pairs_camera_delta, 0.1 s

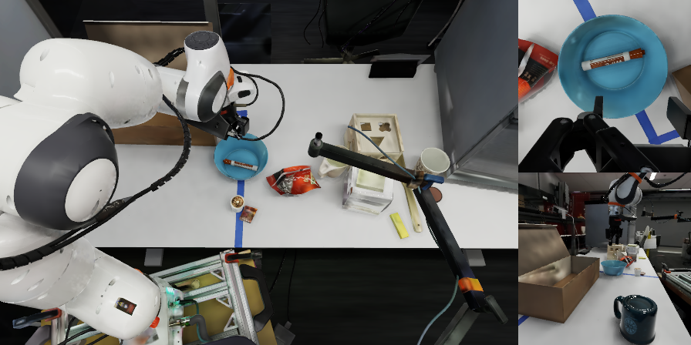R -85 -119 970, 8 43 90, -87 -41 27, 64. Camera 1012, 0 -45 -89

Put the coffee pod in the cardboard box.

position x=+13 y=+95 z=-19 rotation rx=+0.1 ry=+0.1 rz=+4.9 grip=+1
